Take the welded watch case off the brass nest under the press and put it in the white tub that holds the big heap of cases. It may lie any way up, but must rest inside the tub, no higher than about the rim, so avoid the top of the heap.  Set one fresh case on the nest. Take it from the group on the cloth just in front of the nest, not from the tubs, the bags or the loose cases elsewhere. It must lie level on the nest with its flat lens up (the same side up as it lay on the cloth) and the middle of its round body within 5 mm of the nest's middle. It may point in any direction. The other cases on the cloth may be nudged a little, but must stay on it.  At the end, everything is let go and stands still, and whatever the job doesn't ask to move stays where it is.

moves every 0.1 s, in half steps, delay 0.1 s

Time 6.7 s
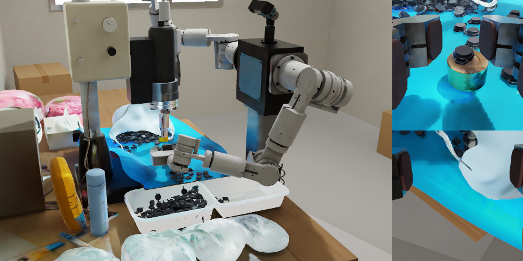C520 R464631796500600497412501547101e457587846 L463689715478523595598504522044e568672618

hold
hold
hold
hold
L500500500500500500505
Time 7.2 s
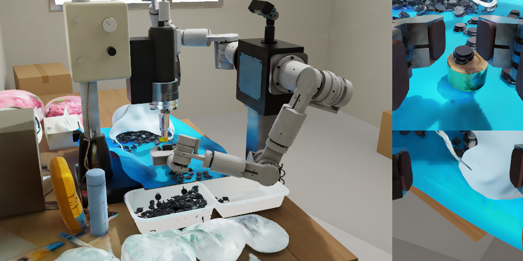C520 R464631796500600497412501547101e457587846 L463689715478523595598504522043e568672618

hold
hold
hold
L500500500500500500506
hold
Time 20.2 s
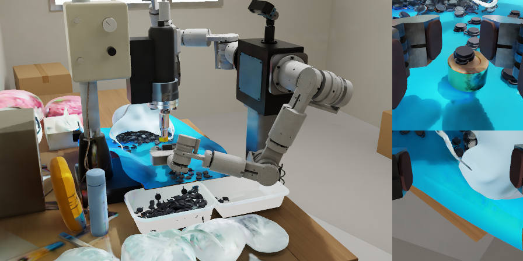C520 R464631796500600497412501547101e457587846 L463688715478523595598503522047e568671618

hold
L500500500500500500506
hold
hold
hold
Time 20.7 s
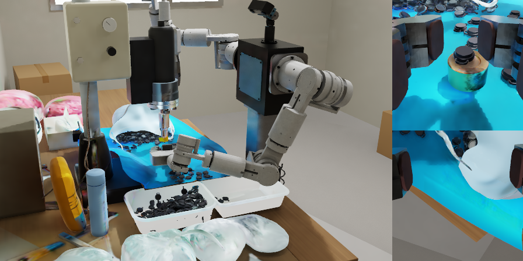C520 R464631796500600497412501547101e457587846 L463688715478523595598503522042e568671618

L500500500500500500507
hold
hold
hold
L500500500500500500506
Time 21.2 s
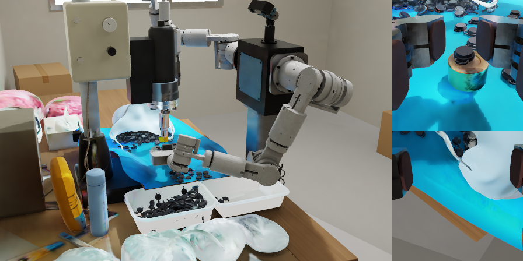C520 R464631796500600497412501547101e457587846 L463688715478523595598503522044e568671618

hold
hold
hold
L500500500500500500507
hold
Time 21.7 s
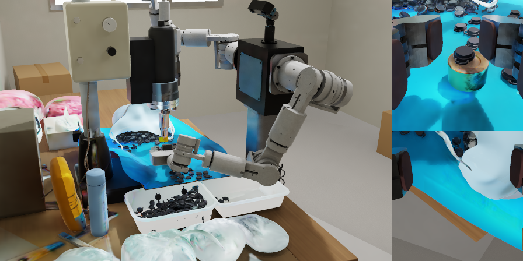C520 R464631796500600497412501547101e457587846 L463688715478523595598503522047e568671618

hold
hold
L500500500500500500507
hold
hold
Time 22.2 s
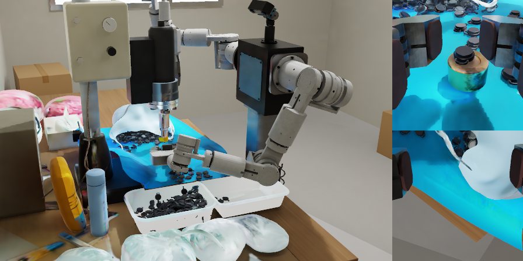C520 R464631796500600497412501547101e457587846 L463688715478523595598503522045e568671618

hold
L500500500500500500505
hold
hold
L501508507500500500508
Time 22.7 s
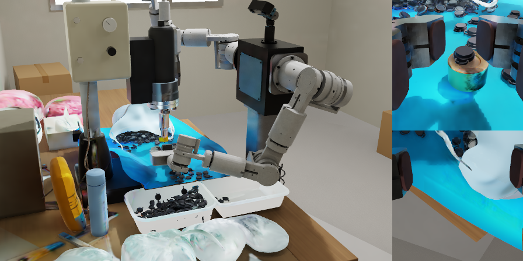C520 R464631796500600497412501547101e457587846 L463688715478523595598503522042e568672618

L503518514500500500509
L502520516
L502518516e503500488
L501512513e501500481
L502508510
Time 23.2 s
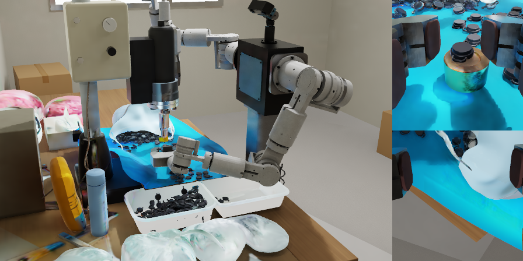C520 R464631796500600497412501547101e457587846 L464692718478523595598504522051e568672618

L500502506
L500500506
hold
Le499498487
Le499498487
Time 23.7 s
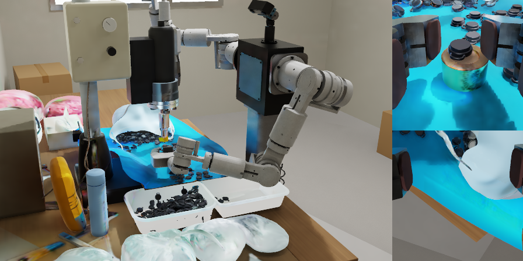C520 R464631796500600497412501547101e457587846 L464693719478523595598504522047e568672617

hold
hold
hold
hold
hold
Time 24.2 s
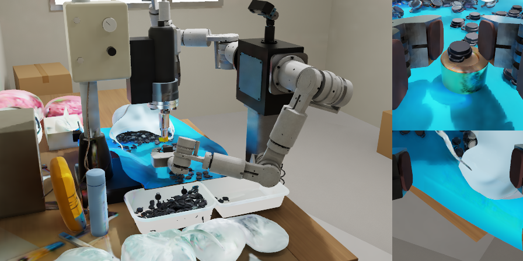C520 R464631796500600497412501547101e457587846 L464693720478523595598504522046e568672616

hold
hold
hold
hold
hold
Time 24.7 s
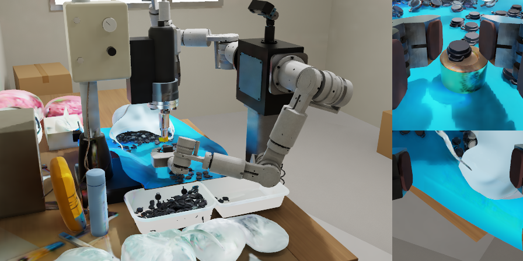C520 R464631796500600497412501547101e457587846 L464693720478523595598504522049e568672616

hold
hold
hold
hold
hold
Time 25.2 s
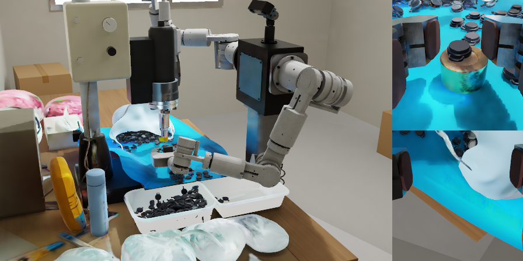C520 R464631796500600497412501547101e457587846 L464693720478523595598504522051e568672616

hold
hold
hold
hold
L500500500500500500482
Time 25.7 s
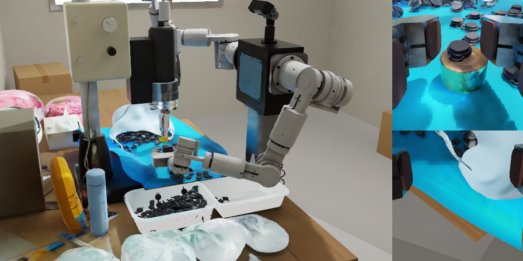C520 R464631796500600497412501547101e457587846 L464693720478523595598504522047e568672616

L500500500500500500486
L500500500500500500506
hold
hold
L500500500500500500505
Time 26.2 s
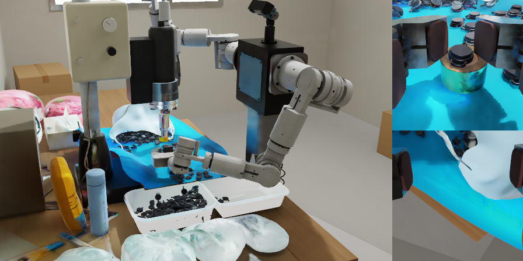C520 R464631796500600497412501547101e457587846 L464693720478523595598504522027e568672616

hold
hold
hold
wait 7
L500494500
L500488500
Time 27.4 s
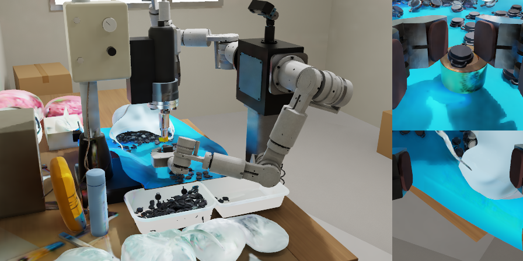C520 R464631796500600497412501547101e457587846 L464693720478523595598504522029e568672616

L504478480
L509472458
L510476446e509494458
L511478444e509494458
L506490466
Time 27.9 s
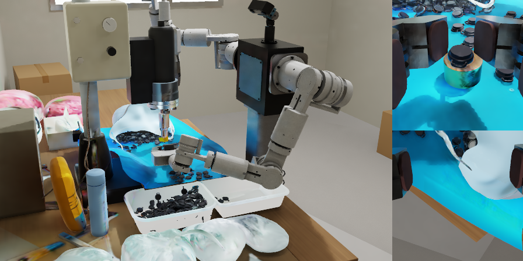C520 R464631796500600497412501547101e457587846 L465687712478523595598503522029e570671610

L499498491
hold
hold
hold
L500500470494500500500
L500500439490500498500
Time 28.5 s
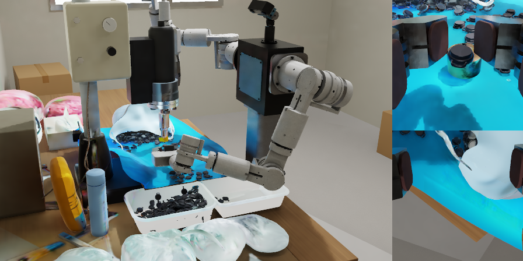C520 R464631796500600497412501547101e457587846 L466686707478524594598503522029e570670606

L496498407484498497500
L495498389480498496500
L493498371476498496500
L493498362476496496500
L494498361476496494500
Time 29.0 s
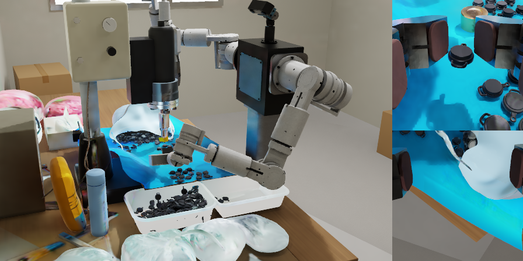C520 R464631796500600497412501547101e457587846 L466687685479539590598503522029e567663593

L495500361476498494500
L493498371480498496500
L492496384484498497500
L494510396486498496500
L495526403488496497500
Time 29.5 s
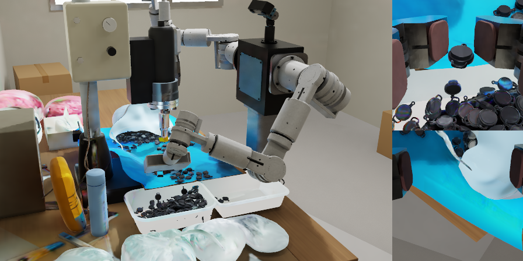C520 R464631796500600497412501547101e457587846 L465687649479557580597503523029e563648577

L497544410490496498500e498478484
L498558412493498497500
L498550432494498498500
L498540449
L499520476
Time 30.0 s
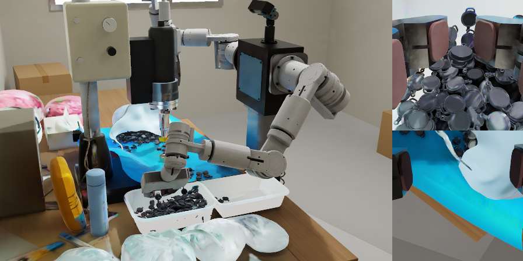C520 R464631796500600497412501547101e457587846 L464699628479563575597503525029e562642573

L500506494
hold
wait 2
L498510499
L498520499
L500532500
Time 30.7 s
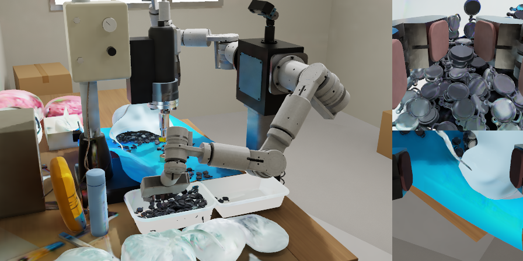C520 R464631796500600497412501547101e457587846 L464702625479563575597503525029e562641572

L502538501
L502534501
L502526501
L502512501498500499525
L500504500498500499525
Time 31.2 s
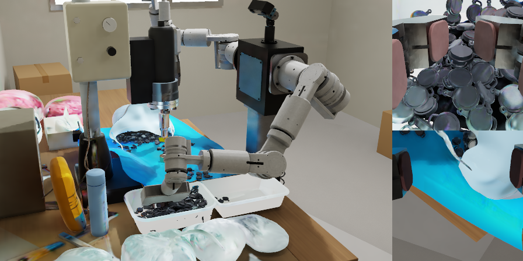C520 R464631796500600497412501547101e457587846 L464710624478564574597503525037e562643573

L500502500500500500507
hold
hold
L500500500500500500506
hold
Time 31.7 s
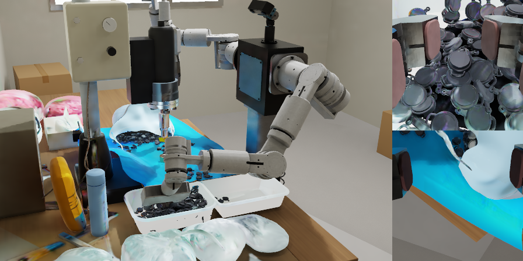C520 R464631796500600497412501547101e457587846 L464710624479564574597503525052e562643573

hold
hold
L500500500500500500507
hold
hold
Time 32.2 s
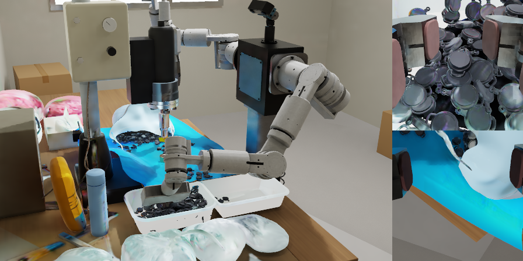C520 R464631796500600497412501547101e457587846 L464710624479564574597503525051e562643573

hold
L500500500500500500506
hold
hold
hold
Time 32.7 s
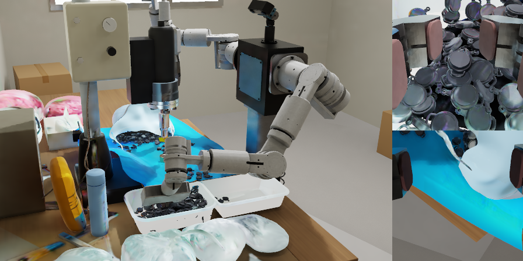C520 R464631796500600497412501547101e457587846 L464710624479564574597503525047e562643573

L499500502500500500506
hold
hold
L500500500500500500505
hold
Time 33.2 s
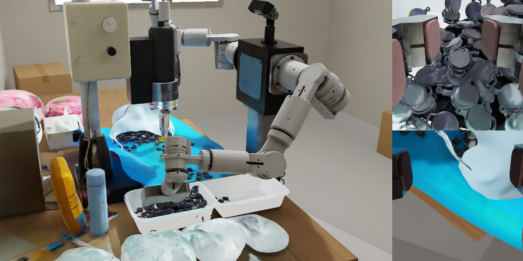C520 R464631796500600497412501547101e457587846 L464710624479564574597503525053e562643573

hold
hold
L500500500500500500507
hold
hold
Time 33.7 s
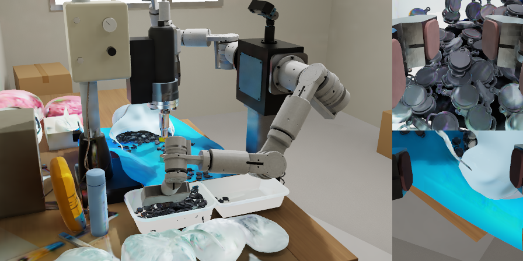C520 R464631796500600497412501547101e457587846 L464710624479564574597503525050e562643573

hold
L500500500500500500506
hold
hold
L501500498500500500505
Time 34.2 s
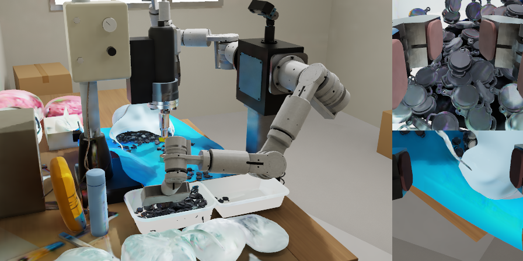C520 R464631796500600497412501547101e457587846 L464710624479564574597503525048e562643573

L500498500500500500505
hold
hold
L501500498500500500505
hold
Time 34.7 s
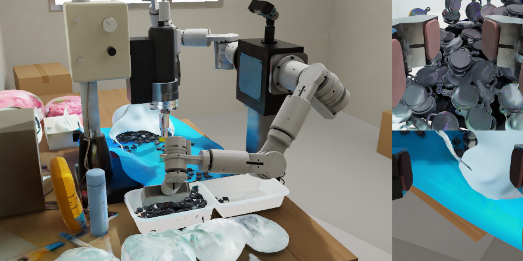C520 R464631796500600497412501547101e457587846 L464710624479564574597503525052e562643573

hold
hold
L500500500500500500507
hold
hold
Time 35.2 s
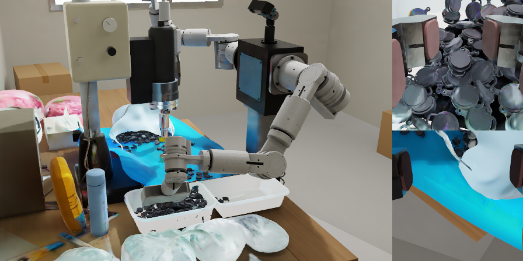C520 R464631796500600497412501547101e457587846 L464710624479564574597503525051e562643573

hold
L500500500500500500506
hold
hold
hold
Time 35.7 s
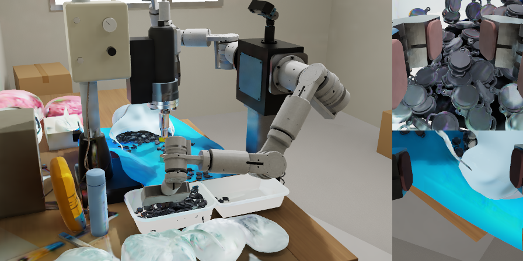C520 R464631796500600497412501547101e457587846 L464710624479564574597503525048e562643573

L500500500500500500505
hold
hold
L500500500500500500505
L500500500500500500505
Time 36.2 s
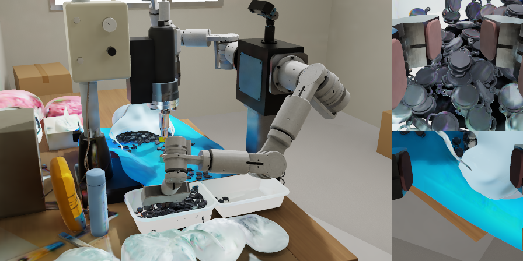C520 R464631796500600497412501547101e457587846 L464710624479564574597503525052e562643573

hold
hold
hold
hold
hold
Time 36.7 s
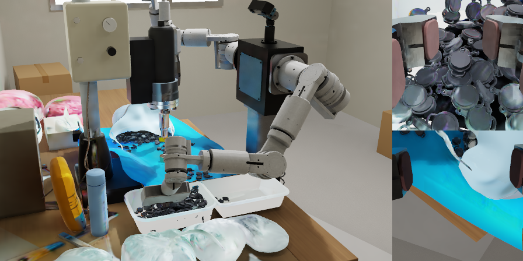C520 R464631796500600497412501547101e457587846 L464710624479564574597503525053e562643573

hold
L500500500500500500505
hold
hold
hold
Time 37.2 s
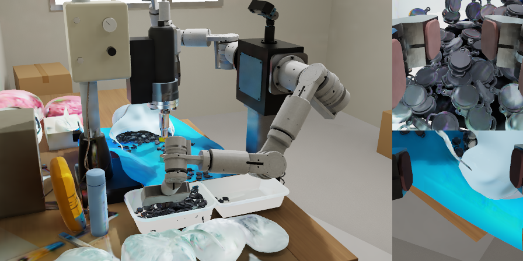C520 R464631796500600497412501547101e457587846 L464710624479564574597503525051e562643573

L499500502500500500506
hold
hold
hold
L500500500500500500507
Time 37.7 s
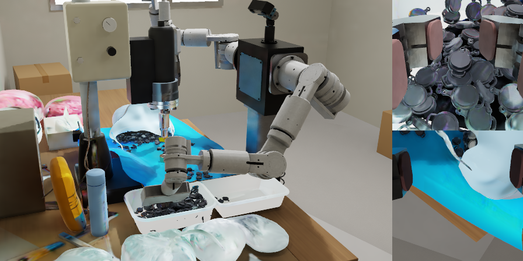C520 R464631796500600497412501547101e457587846 L464710624479564574597503525047e562643573

hold
hold
hold
L500500500500500500505
hold
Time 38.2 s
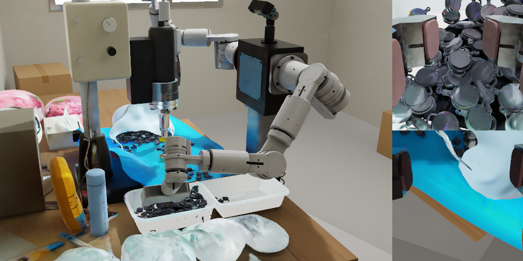C520 R464631796500600497412501547101e457587846 L464710624479564574597503525053e562643573

hold
L500500500500500500505
hold
hold
hold
